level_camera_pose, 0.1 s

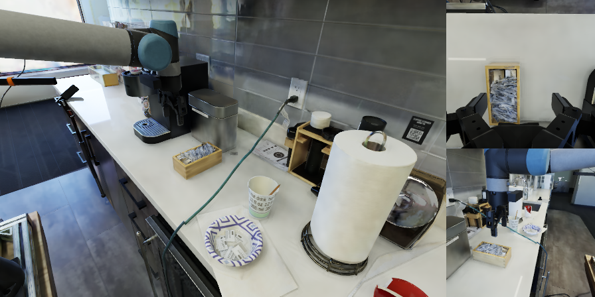R -169 341 732, 0 100 0, -67 0 74, 85. Camera 552, 1 53 85, 100 -2 0
R458585433500600500433500574085

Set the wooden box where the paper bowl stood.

R458585432500600500433500574085
